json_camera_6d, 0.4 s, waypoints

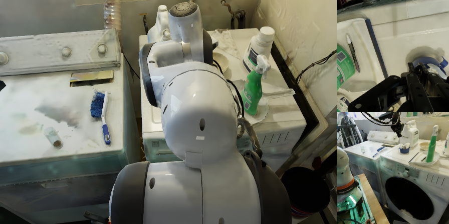R 98 -80 887, 18 49 85, -98 0 21, 11. Camera 979, -1 -61 -80
{"arm": {"position": [0.098, -0.080, 0.887], "rotation": [-0.104, 0.871, -0.481, -0.978, -0.001, 0.209], "gripper": 0.011}}

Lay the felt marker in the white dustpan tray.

{"arm": {"position": [0.244, -0.038, 0.983], "rotation": [0.172, 0.927, -0.332, -0.937, 0.258, 0.236], "gripper": 0.000}}
